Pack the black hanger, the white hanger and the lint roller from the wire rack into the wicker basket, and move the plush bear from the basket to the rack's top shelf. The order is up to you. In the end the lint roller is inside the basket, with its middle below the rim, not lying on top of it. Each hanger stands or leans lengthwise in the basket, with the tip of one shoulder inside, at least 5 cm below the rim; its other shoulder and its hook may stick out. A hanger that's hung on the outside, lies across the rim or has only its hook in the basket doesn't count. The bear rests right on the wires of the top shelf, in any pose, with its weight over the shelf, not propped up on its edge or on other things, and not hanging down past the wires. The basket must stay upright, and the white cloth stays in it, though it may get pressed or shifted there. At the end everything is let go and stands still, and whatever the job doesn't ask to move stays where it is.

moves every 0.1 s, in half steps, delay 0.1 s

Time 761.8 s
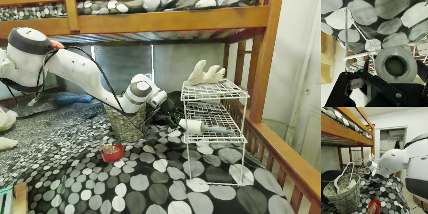C518 R534583432570564469547490587075e393503394

R498498500498500500460
R498498500498500500460
R500498498498500500460
R500498498498500500460
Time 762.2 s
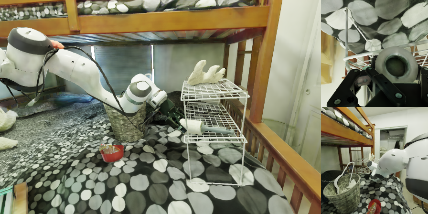C518 R534583432570564469547491588064e392503394

R500498498498500500460
hold
hold
hold
hold
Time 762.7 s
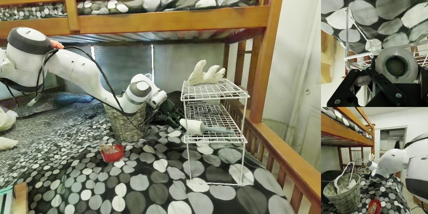C518 R533583431570564468547491588064e392503394

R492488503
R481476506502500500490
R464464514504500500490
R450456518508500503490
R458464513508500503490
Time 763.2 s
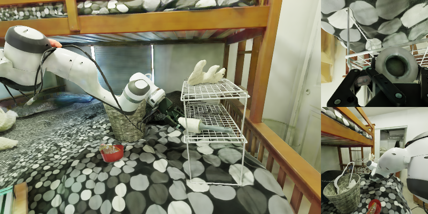C518 R530580433570564469547491588063e390501394

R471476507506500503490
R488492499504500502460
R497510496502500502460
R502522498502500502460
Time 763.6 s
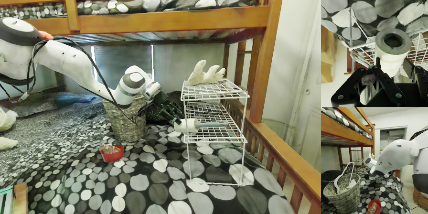C518 R526573434570565470547490587040e386496393

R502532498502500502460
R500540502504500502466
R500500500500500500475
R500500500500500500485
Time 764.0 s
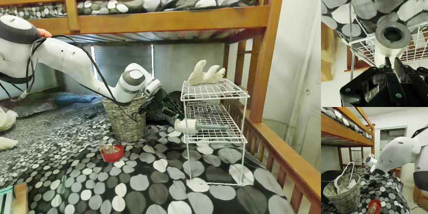C518 R527571434570564469548490587005e386495392

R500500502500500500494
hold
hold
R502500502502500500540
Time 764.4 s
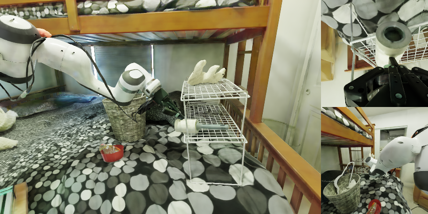C518 R527571434570564469548490587000e386495392

R502500502502500500540
R502500502502500500540
R502502502502500500540
R502502502502500500540
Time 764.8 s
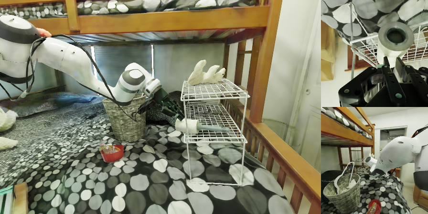C518 R527570434570564469548490587028e386495392

R502502502502500500540
R502502502502500500540
R502502502502500500540
R502502502502500500534
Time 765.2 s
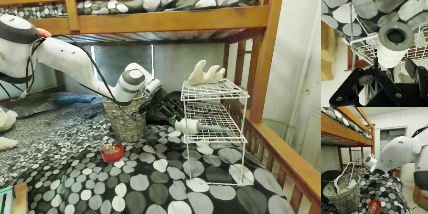C518 R527570434570564469548490587063e386495392

R502502502502500500525
R502502502502500500516
R502502502502500500508
hold
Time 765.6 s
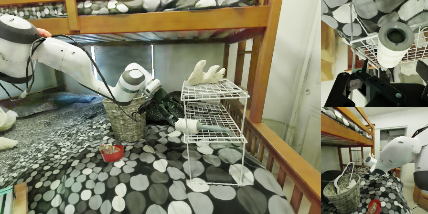C518 R527570433570564469548490587088e386495392

R500502504
R500502504
R500502504
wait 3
R501520506498498498500
R499536508496496498500
R501548508495496495500
R503536504495498493500
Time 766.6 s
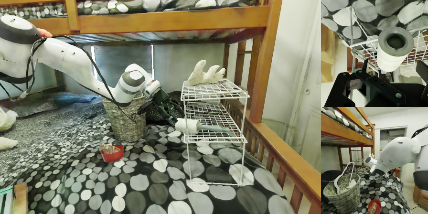C518 R525574435569566470547491588088e386496392

R512530501493498491500
R516526500493498491500
R518524500493498491500
R520522500493498491500
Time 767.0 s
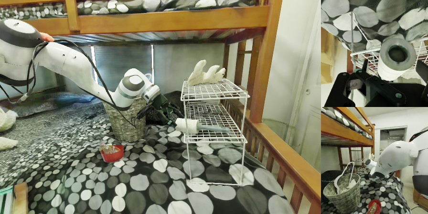C518 R525579434570565470547491588088e386498393

R520522502495498491500
R522520505495498491500
R520520504495498491500
R520516504493500491500
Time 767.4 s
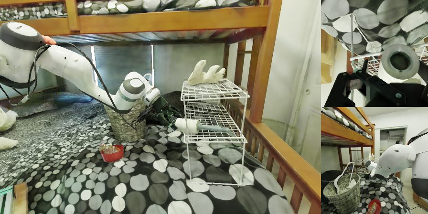C518 R526582434570565470546492588088e387500394

R518512504495500491500
R518506504495500493500
R516504504495500493500
R514502504495498493500
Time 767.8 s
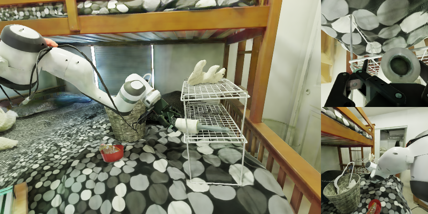C518 R526583434570564469546492588088e387501394

R514502504495500493500
R512502503495500493500
R512502501495500493500
R510500499495500495500
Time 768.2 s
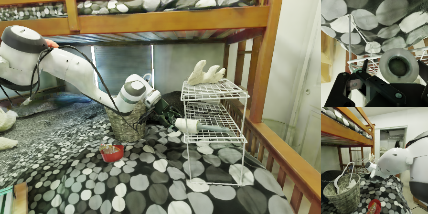C518 R527584435571563469546492589088e388503395

R506496497
R504492497
R500490496
R498490498
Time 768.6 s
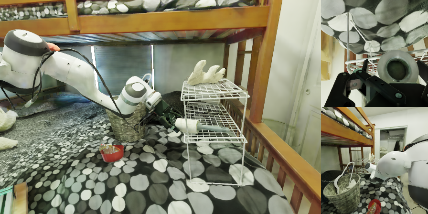C518 R529584435573561469545492589088e388505395

R496494498
R494498497
R494500497
R494500497
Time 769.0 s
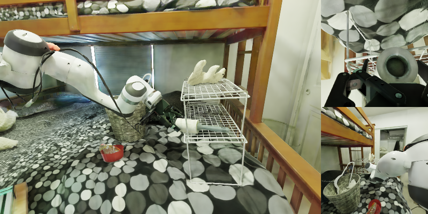C518 R529583435572561468546492589088e388505395

R494500497
R494500499
R494500499
R496500500
hold
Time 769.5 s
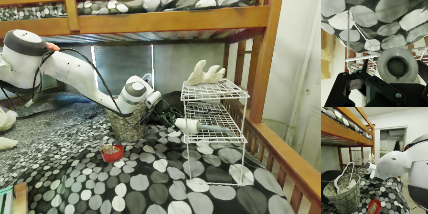C518 R528583435572561468546493589088e388505395

hold
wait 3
R498500498502500500460
R498500498502500500460
R498500498502500500460
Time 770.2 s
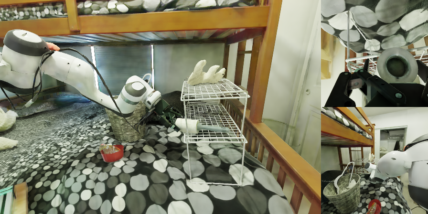C518 R528583435572561468546493589075e388504395

R498500498502500500460
R498500500500500500460
R498502500500498500460
R500502502500498500460
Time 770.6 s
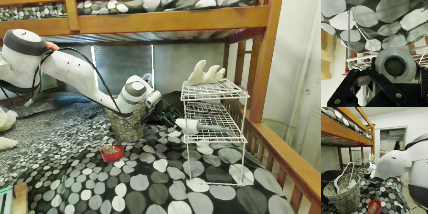C518 R528583434572561467546493588063e388504395

R500502502500498500460
hold
hold
hold
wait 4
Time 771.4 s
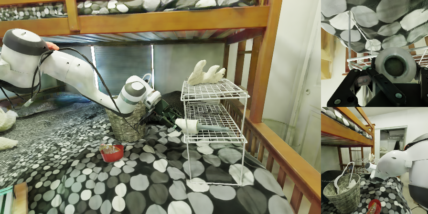C518 R528583434572561468546493589063e387504395

hold
hold
R491490505
R483480508502500502490
R470468517506500503490
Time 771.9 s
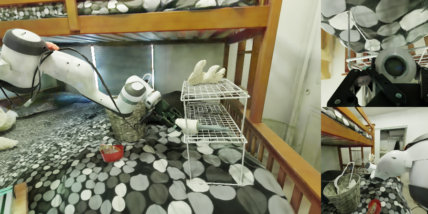C518 R528583435573561468545492589063e387503395

R459456521507498505490
R466462514505500505490
R477470503
R491480493
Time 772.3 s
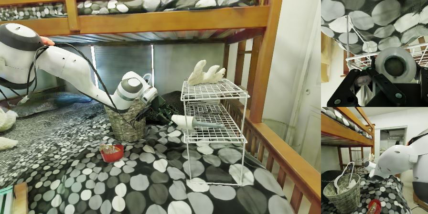C518 R522579439572564472544489589063e385500394

R501486488
R503490488
R503490490
R503488492
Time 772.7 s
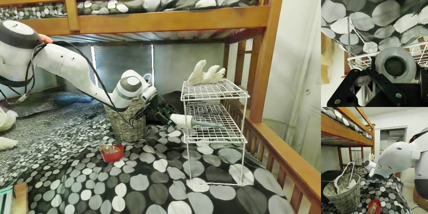C518 R522579439571564472545489589063e384498393

R503490494
R500494496
R496498498
hold
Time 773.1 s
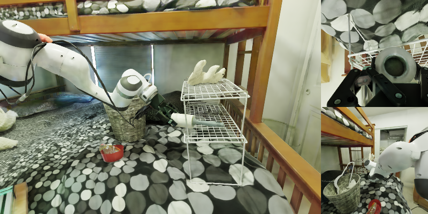C518 R523578438571564471545490589063e384498393

hold
hold
hold
hold
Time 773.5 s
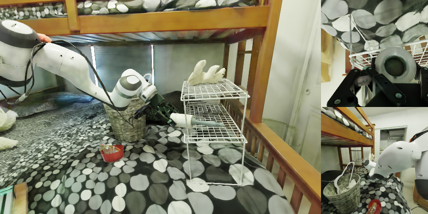C518 R522578437571564470545491589063e383498393

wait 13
R484488516506498501490
R468476530510498503490
R446462546515496508490
R429454558519494510490
R425454556519494512490
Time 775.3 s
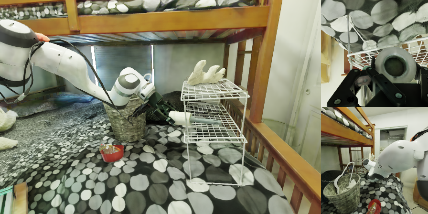C518 R519574443572565474543487589063e381496392

R421454551520496515490
R418458545520496517490
R416458544520496518490
R430470528516498516490
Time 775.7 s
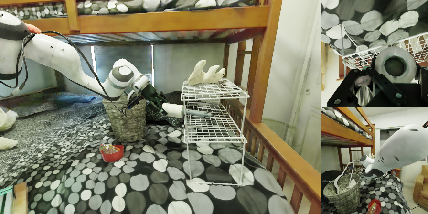C518 R510567453570569483541481589063e377490390

R430470528516498516490
R428468532516498516490
R421464539518498516490
R432472530514498514490
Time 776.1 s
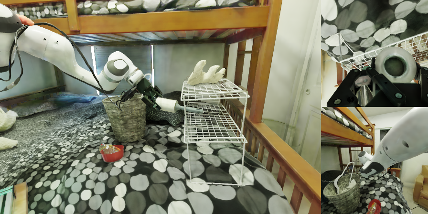C518 R502562459567573490540476589063e375485387

R430468532514498514490
R429466536516498514490
R423460541518498514490
R436468533515500512490
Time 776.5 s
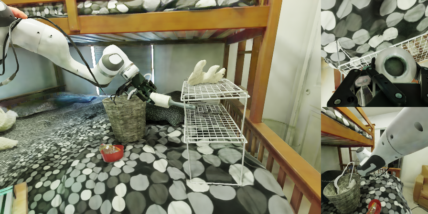C518 R494557466565576496538472588063e373480384

R431464534515500512490
R431462538517500512490
R424456547519500512490
R437464537515500512490
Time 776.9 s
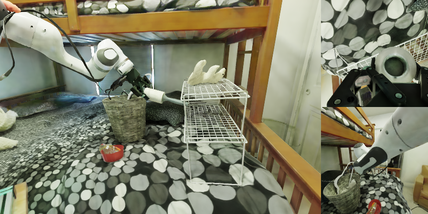C518 R486552472562578503538467587063e371477381

R435462541515500512490
R433460542515498512490
R426454550517498512490
R437464537513500510490
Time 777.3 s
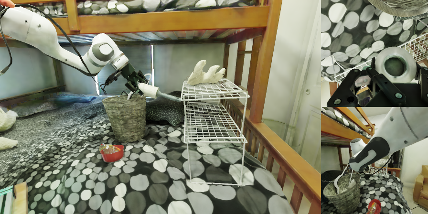C518 R478546479560579509537462585063e369474379

R433462538513500510490
R431462540515500510490
R424456547515498512490
R435464537513500510490
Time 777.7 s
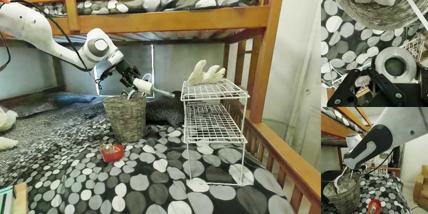C518 R470541485558580515536458583063e368472377

R431462538513500512490
R429462540513500512490
R420458545515498512490
R433468534513498512490
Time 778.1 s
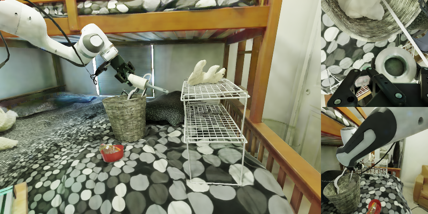C518 R462535492556580521535454581063e366471375

R429468536513500512490
R425468537512500514490
R416464544514500516490
R427472536512500514490
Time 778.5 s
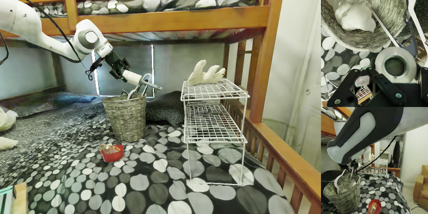C518 R453531498554580526536450579063e365470374

R421474537512500516490
R417474536514500518490
R406472541516500522490
R422476531512500520490
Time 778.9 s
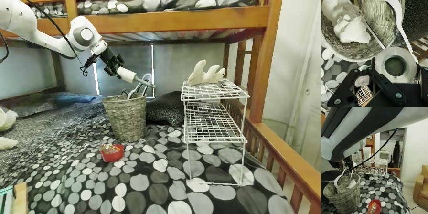C518 R443527504550581532537447576063e364470373

R416482528513502526490
R410486526515504530490
R404490527516506534490
R399500522517508542490
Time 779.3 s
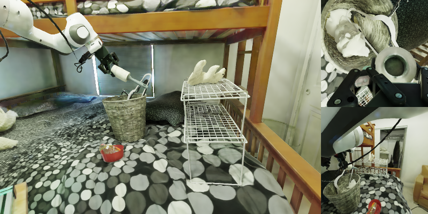C518 R433525508542583537543446573063e364469372

R397510518516510550490
R412526512513512556490
R427538507511514560490
R449550508509514559490
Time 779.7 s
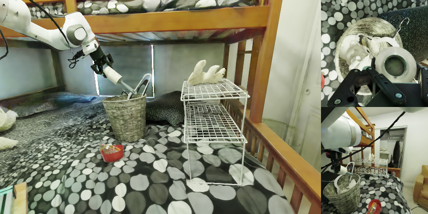C518 R421529511524588541557453567063e366468372

R465556510507514559490
R478562516505514557490
R487564521503512557490
R498566530502508553490
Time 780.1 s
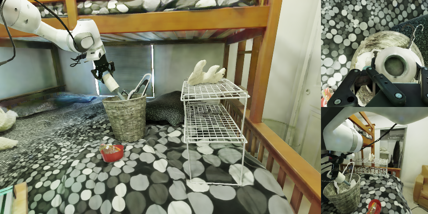C518 R419540513503590543574469560063e373469375

R508570537500506550490
R506554535500504534490
R509560539498504530490
R509566543499504528490
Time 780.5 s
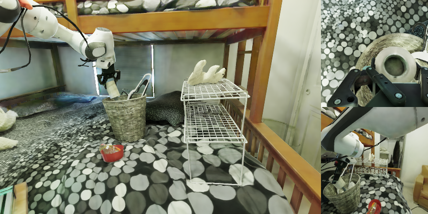C518 R422549515486589543581485557063e382474380

R503556541499502524490
R509566539499502524490
R511570540499502524490
R506556535500502520490
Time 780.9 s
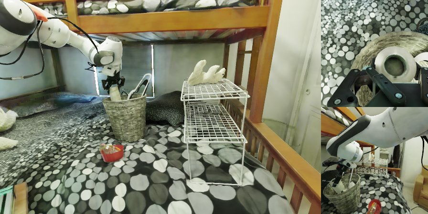C518 R424559519476587542583495556063e388481385

R506554531500502518490
R503550529500500514490
R499544526500500514490
R495534522501500510490
